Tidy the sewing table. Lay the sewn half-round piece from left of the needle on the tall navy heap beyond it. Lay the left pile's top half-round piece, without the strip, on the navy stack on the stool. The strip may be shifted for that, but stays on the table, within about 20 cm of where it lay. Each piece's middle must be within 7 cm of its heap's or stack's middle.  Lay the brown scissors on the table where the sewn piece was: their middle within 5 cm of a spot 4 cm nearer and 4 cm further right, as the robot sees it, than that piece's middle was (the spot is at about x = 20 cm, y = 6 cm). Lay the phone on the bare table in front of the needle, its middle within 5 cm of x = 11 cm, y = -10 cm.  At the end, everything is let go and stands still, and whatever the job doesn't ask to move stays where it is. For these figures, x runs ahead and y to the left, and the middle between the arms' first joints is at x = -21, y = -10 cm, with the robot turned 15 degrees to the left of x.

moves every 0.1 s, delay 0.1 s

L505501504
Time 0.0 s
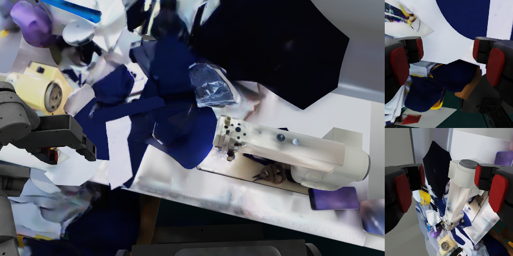C569 R641691285494561579499579439106e684681190 L406759325501600500600499506106e371694292

R501498500 L510501509501498500500
R501498499 L521504517500495500500e508488508
L531506525500494500500e516486513
L534506528501494500500
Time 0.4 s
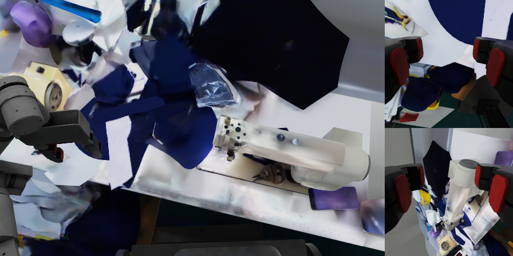C569 R641692285494561579499579439106e684681190 L412761329500600499600500510106e375692295

L534506527501494500500
L524504520501495499500
L516502513501497499500
L507500507
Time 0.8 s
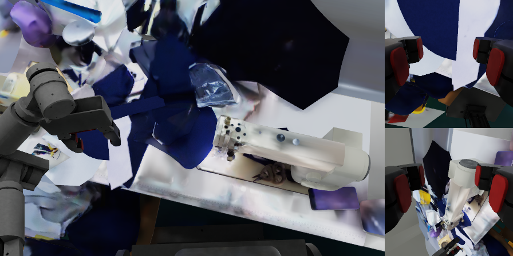C569 R641691285494561579499579439106e684681190 L425763339501600500599499516106e384691301

L501499503
L500499502
L501499502
L501498502
L500498502
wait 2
L501511500
L502521500
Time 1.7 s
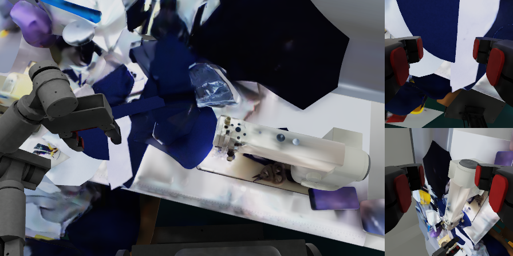C569 R641691285494561579499579439106e684681190 L425764340500600500598500517106e385691301

L501521500
L500516500
L500511500500500500494
L500507500500500500494
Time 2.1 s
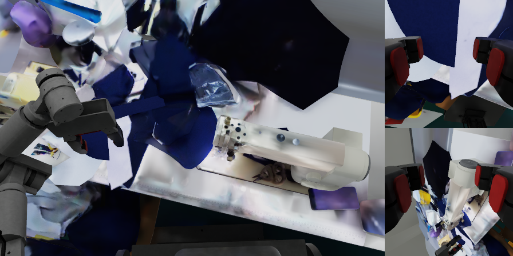C569 R641691285494561579499579439106e684681190 L425771340500600500598500518100e384695300

L500504500500500500485e504506500
L499503500500500500485e505506501
L499502500500500501485
L500502500500500501479
